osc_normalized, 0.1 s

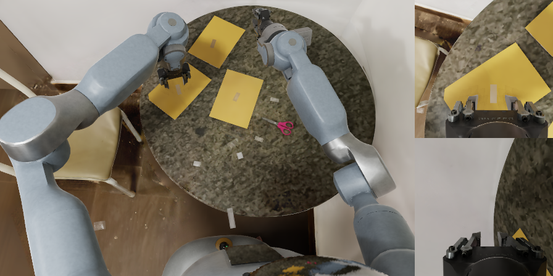R 821 -141 111, 86 11 -50, -50 -6 -86, 29. L 624 125 39, 12 2 -99, 19 -98 0, 49. Camera 115 62 913, 34 -3 -94, -7 -100 0

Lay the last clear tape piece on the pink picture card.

[0.000, 0.000, 0.000, 0.000, 0.000, 0.000, 0.41, 0.034, 0.107, 0.083, 0.031, -0.182, -0.009, 0.04]
